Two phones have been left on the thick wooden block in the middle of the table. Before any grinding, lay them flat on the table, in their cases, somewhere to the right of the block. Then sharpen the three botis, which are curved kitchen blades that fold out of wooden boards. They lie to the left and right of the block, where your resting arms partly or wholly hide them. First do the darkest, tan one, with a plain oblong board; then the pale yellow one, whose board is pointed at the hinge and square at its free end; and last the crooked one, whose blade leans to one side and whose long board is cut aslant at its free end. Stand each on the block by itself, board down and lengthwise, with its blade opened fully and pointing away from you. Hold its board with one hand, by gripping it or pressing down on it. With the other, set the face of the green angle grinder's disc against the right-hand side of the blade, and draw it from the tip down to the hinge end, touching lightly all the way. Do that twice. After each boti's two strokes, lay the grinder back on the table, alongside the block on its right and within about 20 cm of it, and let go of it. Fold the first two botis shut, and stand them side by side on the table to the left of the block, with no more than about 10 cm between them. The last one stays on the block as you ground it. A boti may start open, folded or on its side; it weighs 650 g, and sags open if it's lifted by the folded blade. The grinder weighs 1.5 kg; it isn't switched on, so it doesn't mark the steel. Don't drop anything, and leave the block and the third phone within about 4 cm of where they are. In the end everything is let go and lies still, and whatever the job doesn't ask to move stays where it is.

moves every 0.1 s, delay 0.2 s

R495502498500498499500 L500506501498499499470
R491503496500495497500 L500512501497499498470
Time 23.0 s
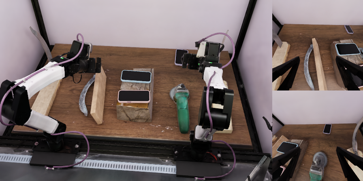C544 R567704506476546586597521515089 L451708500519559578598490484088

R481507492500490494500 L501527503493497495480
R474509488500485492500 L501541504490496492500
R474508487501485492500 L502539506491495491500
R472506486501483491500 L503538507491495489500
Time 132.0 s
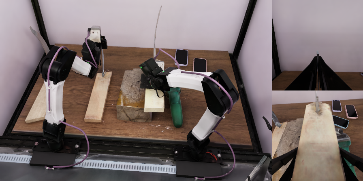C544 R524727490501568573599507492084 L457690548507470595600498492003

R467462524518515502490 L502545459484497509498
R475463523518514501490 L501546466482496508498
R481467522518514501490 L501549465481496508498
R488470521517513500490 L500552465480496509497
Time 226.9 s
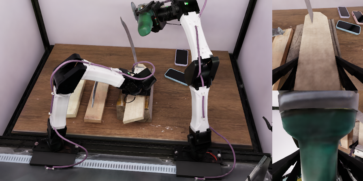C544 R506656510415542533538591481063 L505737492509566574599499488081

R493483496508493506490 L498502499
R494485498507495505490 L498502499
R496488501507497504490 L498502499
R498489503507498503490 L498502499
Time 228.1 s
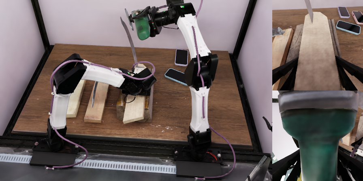C544 R502663509411539521535591479063 L505737492509566574599499488081

R504465494515502503490 L499501499
R504467494514502503490 L499501499
R504469495513502503490 L499501500
R504472496512502503490
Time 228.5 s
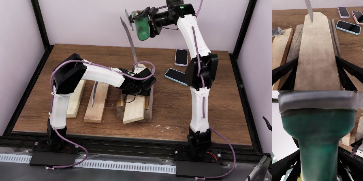C544 R502662509410539522535592480063 L505737492509566574599499488081

R503478500510502502490
R501486506508502502490
R499496512505502501490
R498501517504502500490
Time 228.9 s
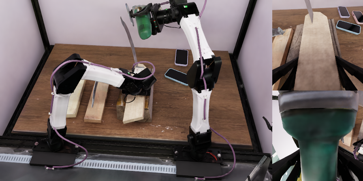C544 R503655505410535524533594487063 L505737492509567574599500488081

R498502517503501500490
R498502517503501500490
R498501516504501501490
R498501515504501501490
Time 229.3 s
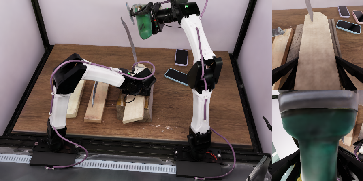C544 R504654504409535524533594488063 L505737492509567574599500488081

R499498511504501501490
R499495508505501501490
R499494507505501501490
R499492505506501501490
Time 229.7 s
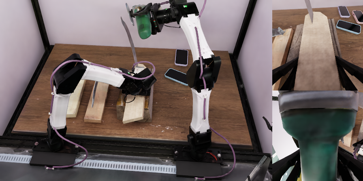C544 R503656506410536524533593486063 L505737492509567574599500488081

R499491504506500502490
R499491504506500502490
R499490503506500502490
R499490503506500502490
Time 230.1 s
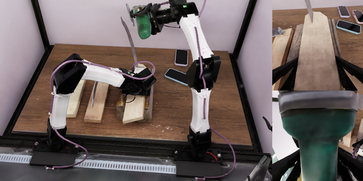C544 R503657507410537525534593485063 L505737492509567574599500488081

R499491503506500502490
R499491504506499502490
R499491504507499502490
R496491504507502502490
R493492505508504502490
R485490506510509502490
R478483504514514503490
R473471501518517505490
R471457498522518508490
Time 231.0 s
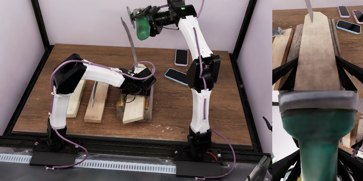C544 R502662510412539528534592480063 L505737492509567574599500488081

R475448500524516509490
R482444506525516510490
R488446510524513510490
R492451514522512510490
